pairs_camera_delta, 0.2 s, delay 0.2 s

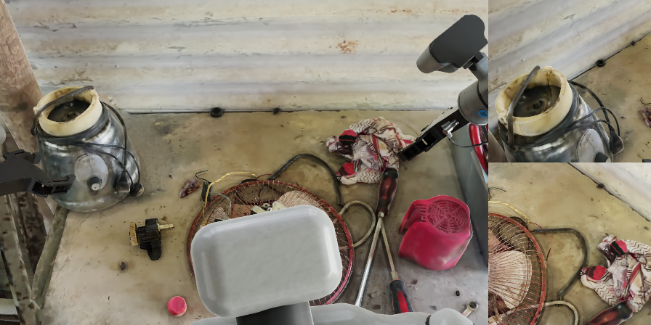R 278 -33 834, -25 32 91, 72 -57 40, 62. L -299 11 806, 29 -11 95, 83 52 -19, 62. Camera 812, 0 -66 -75

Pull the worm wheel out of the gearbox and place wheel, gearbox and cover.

R: position x=-6 y=+33 z=-5 rotation rx=-10.1 ry=+2.0 rz=-14.9 | L: position x=+23 y=+17 z=+14 rotation rx=-10.6 ry=-0.5 rz=+15.3
